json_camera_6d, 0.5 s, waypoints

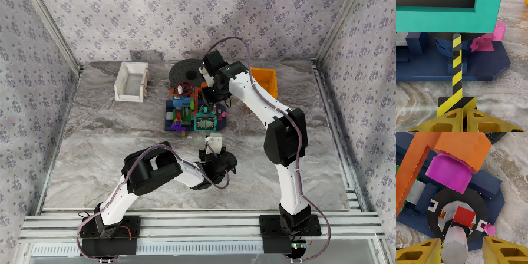R 59 -127 987, -14 15 98, 88 -42 19, 28. L 58 35 1030, 3 -67 74, 100 -1 -4, 0. Camera 947, -1 -49 -87
{"right": {"position": [0.059, -0.127, 0.987], "rotation": [-0.445, -0.892, 0.077, 0.885, -0.424, 0.194], "gripper": 0.028}, "left": {"position": [0.058, 0.035, 1.030], "rotation": [-0.035, -0.741, -0.670, 0.999, -0.008, -0.043], "gripper": 0.000}}

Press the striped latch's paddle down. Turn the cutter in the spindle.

{"right": {"position": [0.048, -0.138, 0.974], "rotation": [-0.031, -0.999, 0.045, 0.999, -0.031, -0.009], "gripper": 0.029}, "left": {"position": [0.053, 0.041, 1.038], "rotation": [0.005, -0.760, -0.649, 1.000, 0.012, -0.006], "gripper": 0.000}}
